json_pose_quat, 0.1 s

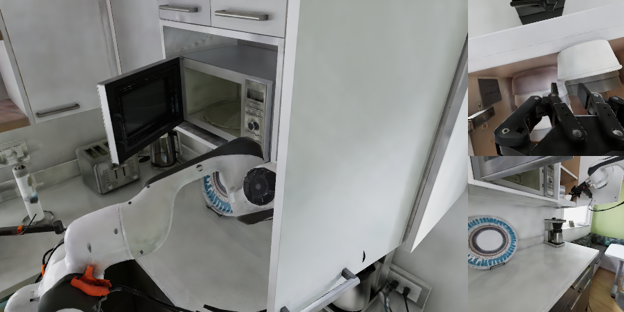R 711 -246 608, 94 2 -35, 6 97 22, 34. Camera 21 -594 1058, 59 65 -48, 74 -67 0
{"arm": {"position": [0.711, -0.246, 0.608], "rotation": [0.565, 0.091, 0.817, 0.074], "gripper": 0.034}}

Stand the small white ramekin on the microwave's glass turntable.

{"arm": {"position": [0.720, -0.253, 0.602], "rotation": [0.566, 0.095, 0.816, 0.071], "gripper": 0.035}}
